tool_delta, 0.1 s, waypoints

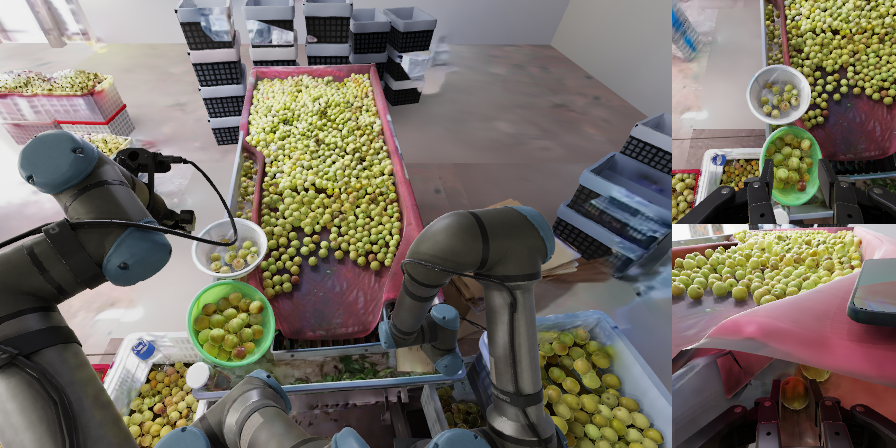R 245 1057 600, -31 40 86, 93 -4 35, 28. L -317 506 453, 1 88 48, 100 -1 0, 45. Camera 1083, 2 73 68, 100 -2 0

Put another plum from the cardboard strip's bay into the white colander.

R501494452501500500499 L500499501500500500500
